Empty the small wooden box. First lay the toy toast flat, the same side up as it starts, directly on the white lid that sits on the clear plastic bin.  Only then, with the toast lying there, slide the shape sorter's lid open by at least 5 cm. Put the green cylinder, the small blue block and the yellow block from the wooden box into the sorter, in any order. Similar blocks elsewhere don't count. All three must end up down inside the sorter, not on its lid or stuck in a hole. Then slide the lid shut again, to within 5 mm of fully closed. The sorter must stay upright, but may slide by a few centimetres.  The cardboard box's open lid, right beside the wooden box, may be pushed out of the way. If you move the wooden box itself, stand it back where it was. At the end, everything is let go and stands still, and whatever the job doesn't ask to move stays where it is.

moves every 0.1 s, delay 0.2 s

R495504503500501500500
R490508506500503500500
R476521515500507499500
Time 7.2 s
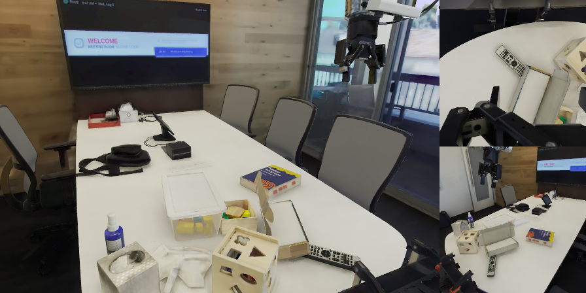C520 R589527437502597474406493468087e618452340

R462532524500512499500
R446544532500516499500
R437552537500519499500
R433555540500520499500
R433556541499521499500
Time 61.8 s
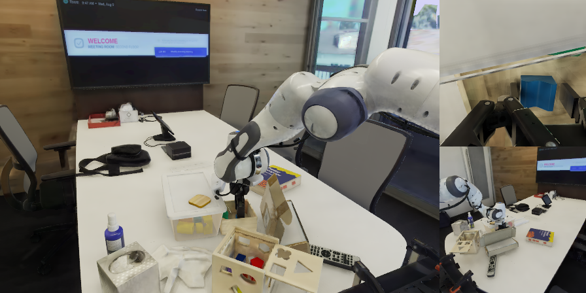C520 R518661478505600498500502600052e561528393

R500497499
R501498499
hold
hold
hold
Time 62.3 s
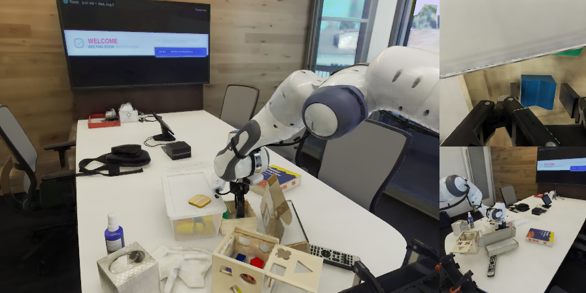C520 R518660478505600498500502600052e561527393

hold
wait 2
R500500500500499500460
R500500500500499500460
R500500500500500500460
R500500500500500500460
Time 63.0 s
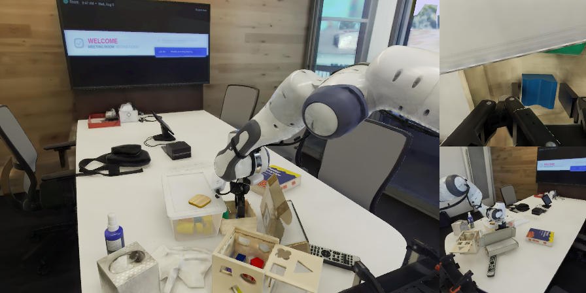C520 R518660478505600498500502600045e561527393

R500500500500500500465
R500500500500500500465
R500500500500500500465
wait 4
R500497500
R501493499
R501483498
R502473497
R503460495
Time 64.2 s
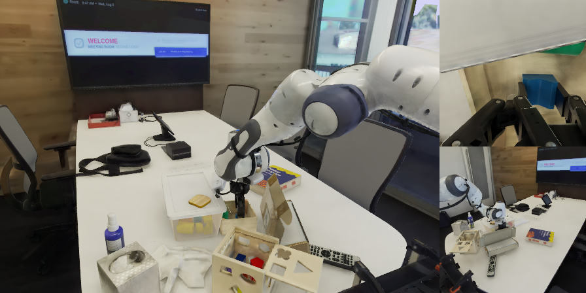C520 R518660478505600498499502600035e561526393

R504449493
R505438491
R507430489
R508425480
R509423473499500497490
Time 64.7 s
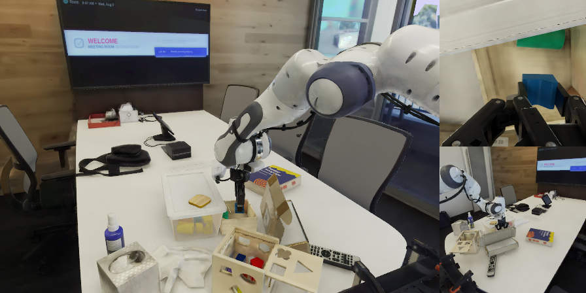C520 R517646478502600499500501600035e562514390

R510431457498498497490
R511439445496497497490
R511458431492494497490
R511473423489492497490
R511486419487490497490
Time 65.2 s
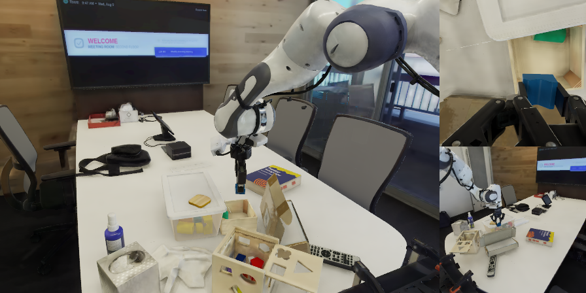C520 R516621467502600496497504600035e564494381

R510493419486488497490
R508495419486488498490
R507495420485487498490
R506493421485488499490
R505493422486488499490
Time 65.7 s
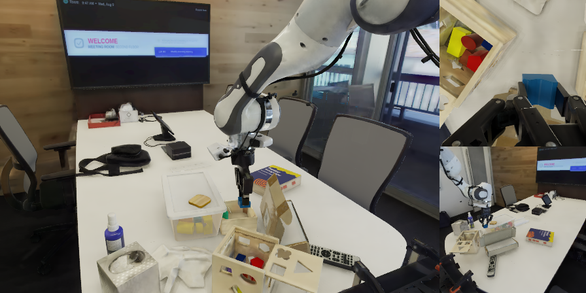C520 R517618436506598479483522596035e567481372

R503495427488490500490
R502497432490492500490
R501499446493496501490
R501501458496498501490
R501501475
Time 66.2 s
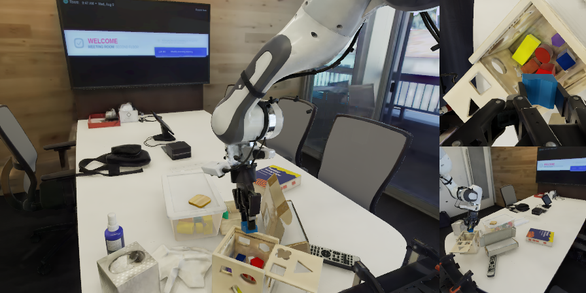C520 R517618406512593464469538587035e570475366

R499501487
R497500499502503501490
R496499505502503502490
R495499509502503502490
R494499510502503502490
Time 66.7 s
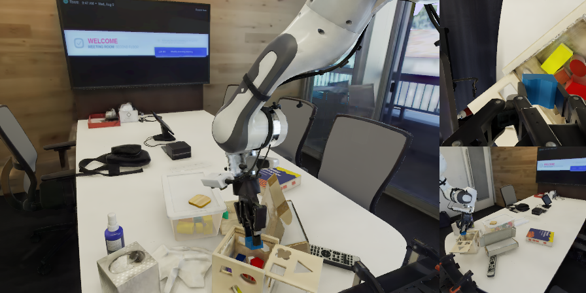C520 R519619394514591460467542584035e571473363

R494499510502503502490
R494499511503503502490
R495499510502502501490
R497499508
R498499505
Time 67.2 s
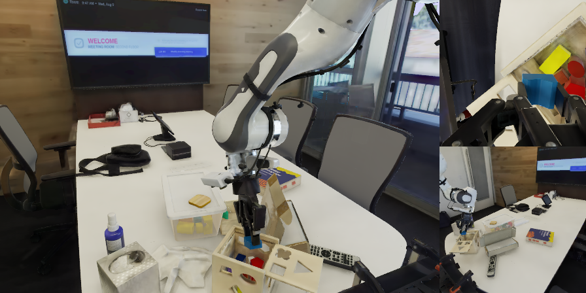C520 R518619395512591461468541585035e571473362

R498500503
R497500502
R497501501
R498501500
hold
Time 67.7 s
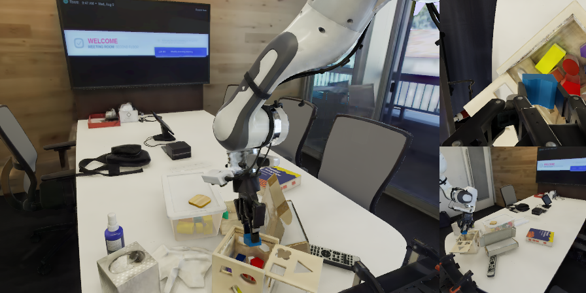C520 R518619396511592462468540586035e571473362

R500502499
R500502499
hold
hold
hold
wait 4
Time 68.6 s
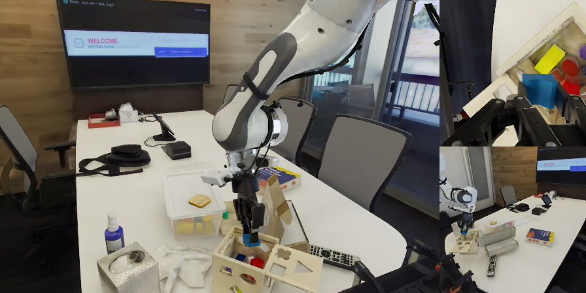C520 R518619396511592462468540586035e571473362

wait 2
R500510501
R498520501
R497534502
R494544504
R494548501
R495548497501498502490
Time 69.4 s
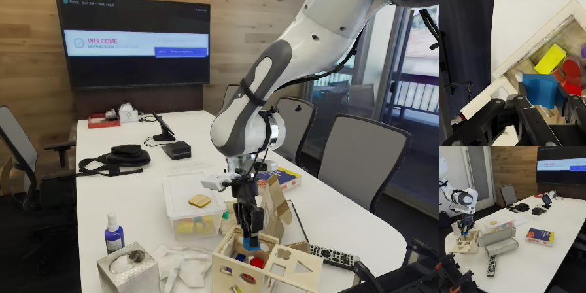C520 R518623396513591461470541586035e568476364

R496535496501498503490
R497529495501498503490
R497524496501498504490
R497521496501498504490
R498520497501498504490
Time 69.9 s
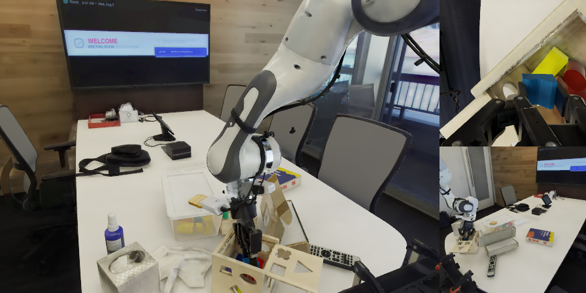C520 R518637394514591461471542586035e561484367

R498518498500498504490
R498516499500498504490
R497514500500498504490
R497511501501498504490
R497510501501498504490
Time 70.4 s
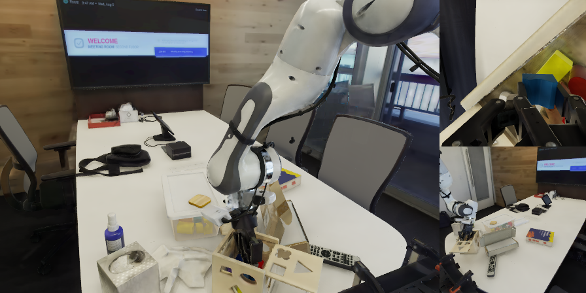C520 R519643393515591461471542586035e559487367

R497510501500498504490
R498508500500499504490
R499506500500499504490
R498505500500499504490
R498503500500498504490
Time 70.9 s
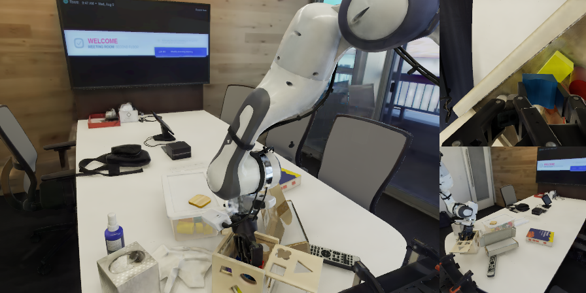C520 R519646392515591461471541586035e558489368

R498503501500498505490
R497502501501498505490
R498502501501499504490
R500502500500499503490
R502501499
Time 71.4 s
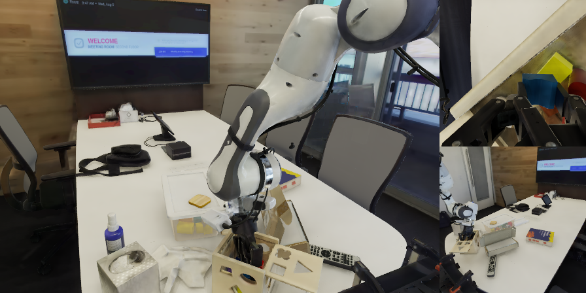C520 R519647393514591462469541586035e558489368

R502500498
R502500498
R501499498
R500498499
R500498500
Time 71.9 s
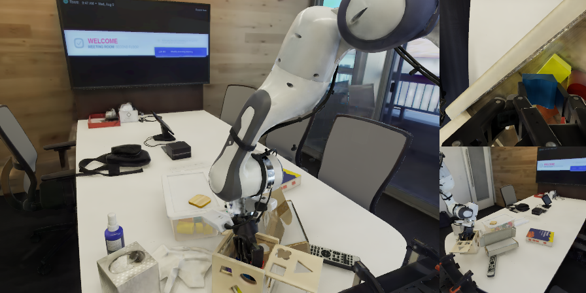C520 R519647393512592461468540586035e559490370

R500498500
R500498500
R500498500
R500498500
R500498500
R500498500
R500498500
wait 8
R501500500500500500514
R501500500500500500507
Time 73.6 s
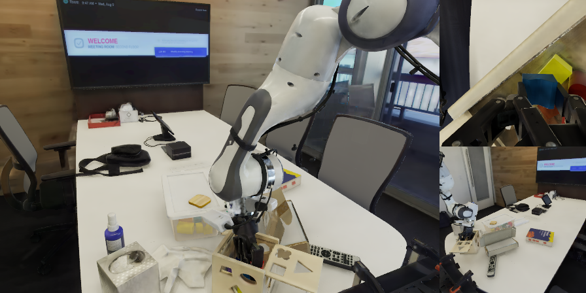C520 R519647392512592462468540586035e559489369

R501500500500500500507
hold
hold
hold
hold
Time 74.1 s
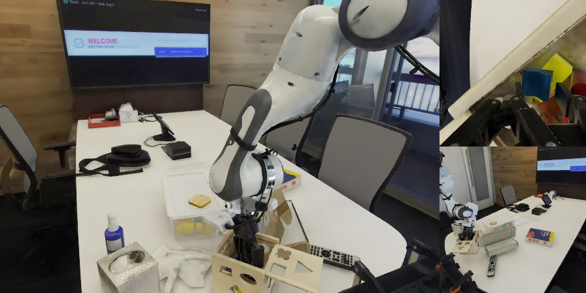C520 R519647392512592462468540586042e559489369

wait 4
R500495501
R500489501
R501477502
R502467503
R503453504
R504443506
R505436510500501499500
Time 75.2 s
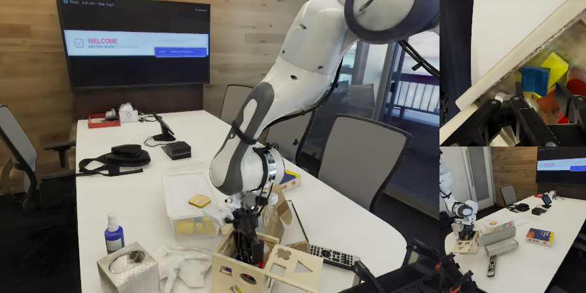C520 R518642394510592462468539586042e561485368

R505433513501502499500
R505444526504505501509
R505457538506508502509
R504475556508511504507
R502490570510513505500
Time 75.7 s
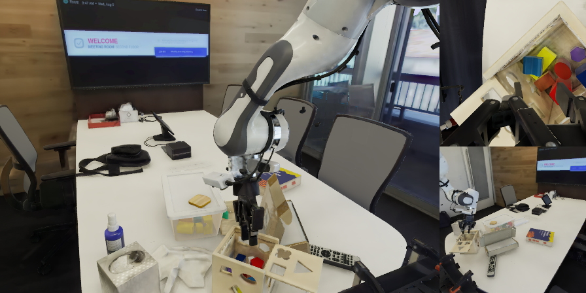C520 R517621400506593464469536588047e570474364

R499500581512515507509
R494505587513517509509
R490508589513517510509
R488511591513516510500
R488512592513515510511
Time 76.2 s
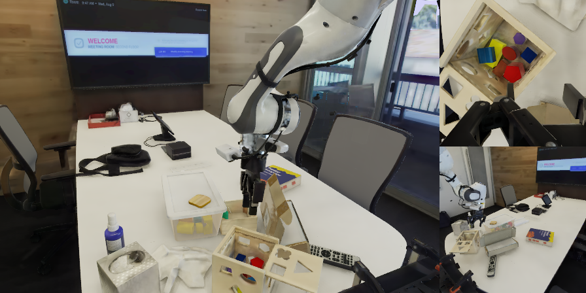C520 R518614424492597477483521596059e575472367

R487513592513514510511
R487516590512514510509
R486518588512513510500
R483530578510511509500
R481541568508508507500
